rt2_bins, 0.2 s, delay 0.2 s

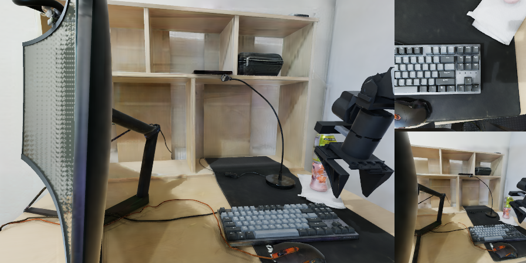R 306 -44 152, 37 -4 -93, -9 -100 0, 73. Camera -59 396 369, 97 -16 -16, -16 -99 1

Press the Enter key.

0 124 126 133 128 123 128 1
